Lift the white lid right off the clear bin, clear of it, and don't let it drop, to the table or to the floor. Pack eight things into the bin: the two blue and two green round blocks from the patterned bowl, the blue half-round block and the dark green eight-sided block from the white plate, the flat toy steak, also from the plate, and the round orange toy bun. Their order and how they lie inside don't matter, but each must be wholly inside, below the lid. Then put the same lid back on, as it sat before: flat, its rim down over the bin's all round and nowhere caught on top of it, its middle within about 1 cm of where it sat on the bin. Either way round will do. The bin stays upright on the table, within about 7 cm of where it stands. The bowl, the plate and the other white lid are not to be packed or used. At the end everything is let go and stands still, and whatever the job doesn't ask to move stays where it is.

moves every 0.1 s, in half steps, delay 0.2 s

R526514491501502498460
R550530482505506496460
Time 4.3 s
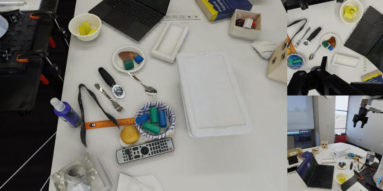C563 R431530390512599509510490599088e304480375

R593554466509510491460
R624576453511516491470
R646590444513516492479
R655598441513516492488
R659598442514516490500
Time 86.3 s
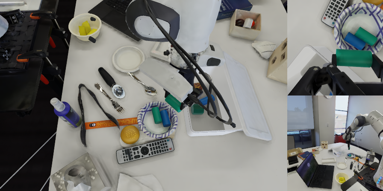C563 R527634313499598478434516574059e432511365

R611480603523568472490
R609494595523566472490
R596524579521566471490
R584546565522566469490
R568576546520568468490
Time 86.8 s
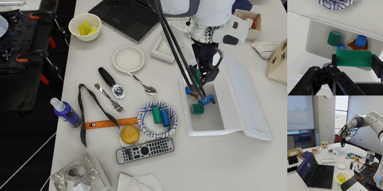C563 R546628333512599490472513595059e434514370

R556598532520568465490
R539604518514552473490
R526604509510538480490
R520590502505524486490
R522576501503514490490
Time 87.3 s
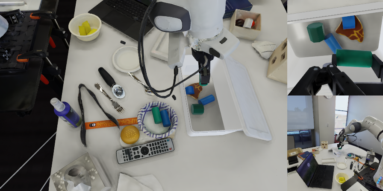C563 R555644341525597495510503599059e438527372

R522560501503508492490
R522550501503506492490
R521538498503506492490
R518530498503506492490
R518520498503506492490
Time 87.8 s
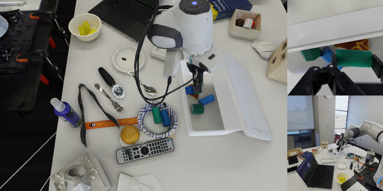C563 R555659342527596494516502599059e439539372

R517514500503506492490
R516510502503506492515
R514508500502504494515
R512504501502504494515
R512500501502504494510
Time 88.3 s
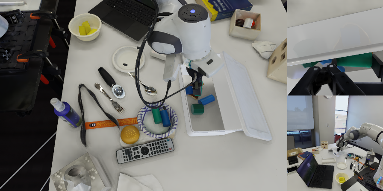C563 R556663341527596494516501599062e439544371

R510498500502504494500
R510498500502504494500
R510498500502504494500
R507500500502504497500
R504500501
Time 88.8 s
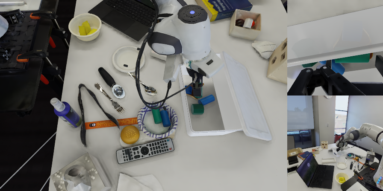C563 R557663341529596494517501599075e439545371

hold
hold
hold
hold
hold
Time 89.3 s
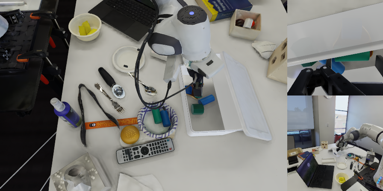C563 R557663341530595494518500598075e439545371

R499478502
R499456502
R497414500502498501500
R490380500504496505500
R464356489507490515500
R435348481510482524500
R395372457514478529500
R364398442516476533500
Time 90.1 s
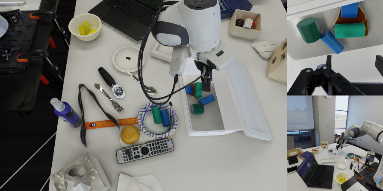C563 R561648340532595495517499599075e439537370

R341440431515476530500
R330470428515476528500
R328490431513476526500
R330496435514478525500
R335504439514478525500
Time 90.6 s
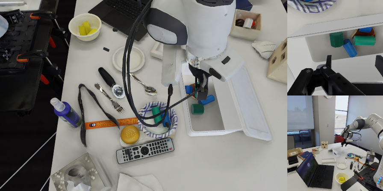C563 R544634324518598505507494600075e434518360

R339512439515478523500
R367540462515478523500
R397568483514478522500
R433576508510482517500
R462580519505488511500
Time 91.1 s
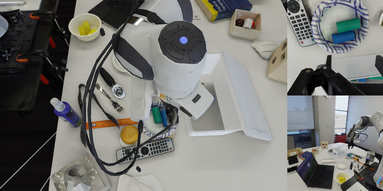C563 R520640308505599514498486599075e429513351

R480556518503490507500
R491528509499492504500
R497506498499494502500
R497496493
R495494494
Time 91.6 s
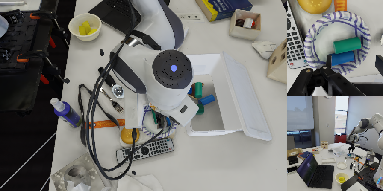C563 R514652311499598518494482598075e430518348

R492496494
R491498496
R491498496
R490498497
R493498500
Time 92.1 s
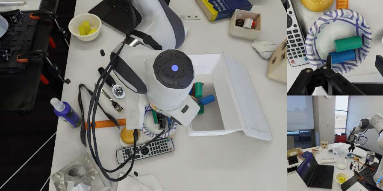C563 R515651311500598518493482598075e430518348

R493498503
R493498503
R495498504
R495498504
R495498504
R496498502
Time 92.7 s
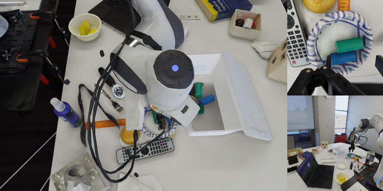C563 R514651310499599517492483598075e430518348

R496498502
R497496500
R497496500
R497496500
R497496500
R497496500
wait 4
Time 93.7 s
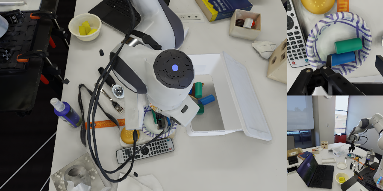C563 R514651310499598517492482598075e430518348

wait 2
R502508501500498500500
R500514503500494500500
R502518504500492500500
R504524505500490500500
R507528505500488500500
R508532506500488500500
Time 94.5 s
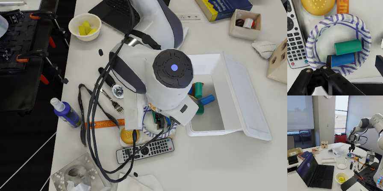C563 R513651311498598517490482598075e430518348

R511536505500488500500
R514532505500490497500
R518532503500490497500
R519532501500492497500
R522534501500492497500
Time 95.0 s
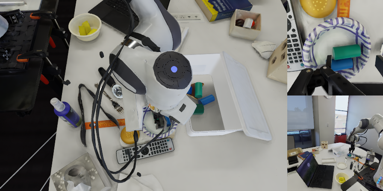C563 R511654312496598518485482597075e430519348

R523536499498492496500
R526538499498492496500
R526540499499492494500
R527536497499494494500
R527536497499494494500
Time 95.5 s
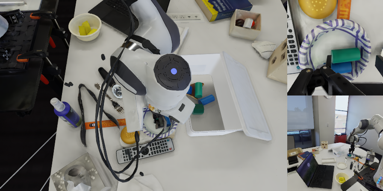C563 R510657313494598518481481596075e431521348

R528536495499496494500
R528538495499498494500
R527540497499498494500
R527540497497498493500
R526536494497498493500
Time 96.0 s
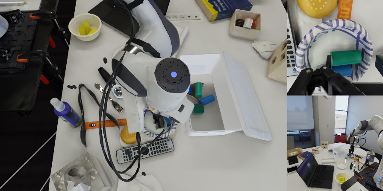C563 R510660314494598518480481596075e431523348

R528534495497498493500
R528536495497498493500
R528538495497498493500
R528542495497498493500
R528542495497500493500
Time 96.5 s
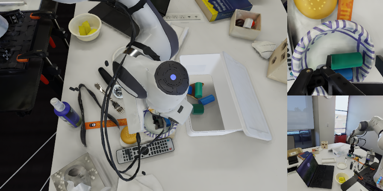C563 R510663314493598518479481596075e432525348

R529538494497500493500
R529534494497500493500
R529532494496500492500
R529528494496500492500
R528524495497500493500
